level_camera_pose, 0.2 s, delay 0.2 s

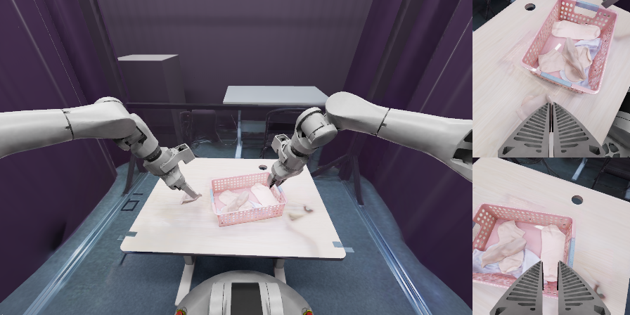R 146 504 571, -15 91 38, 93 0 38, 27. L -166 525 536, 34 91 23, 57 -1 -82, 3. Base. Camera 641, 0 55 84, 100 0 0
R537626393485591538593500538027 L459631384534591523557499418003 B500500500

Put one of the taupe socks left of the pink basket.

R532627394484590540593500537028 L459641384534591522557499418000
